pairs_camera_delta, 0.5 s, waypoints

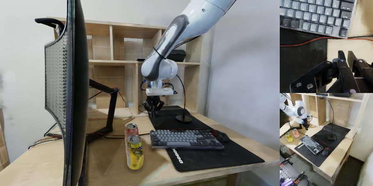R 80 135 631, 2 98 21, -99 4 -13, 13. Camera 367, 0 -99 -16

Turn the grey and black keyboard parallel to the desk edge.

position x=+9 y=+4 z=+14 rotation rx=-2.7 ry=-1.4 rz=+0.8 grip=-12
